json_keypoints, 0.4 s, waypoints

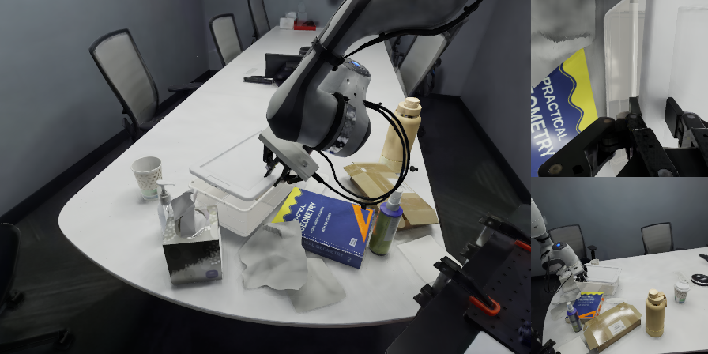R 624 142 149, 42 16 -89, 86 25 45, 28. Camera 142 573 606, 63 -53 -57, -63 -77 2
{"arm": {"points": [573.8, 122.4, 256.3, 603.6, 135.5, 138.3, 645.2, 147.6, 160.0]}}

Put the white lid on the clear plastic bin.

{"arm": {"points": [574.6, 123.3, 253.6, 616.1, 140.2, 141.8, 633.4, 145.4, 150.8]}}
